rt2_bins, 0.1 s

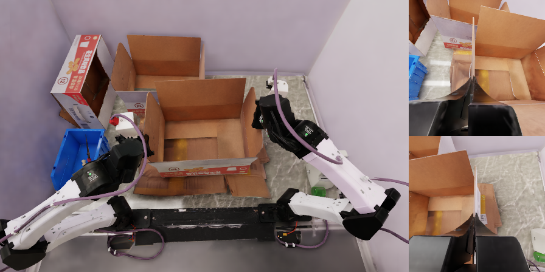R 268 -176 300, 89 4 -46, -1 -99 -11, 2. L 204 195 273, 95 -9 -29, -3 -97 22, 2. Camera -191 45 943, 50 -6 -86, -5 -100 4

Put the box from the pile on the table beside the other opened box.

0 128 128 128 128 128 128 255 128 128 128 128 128 128 255
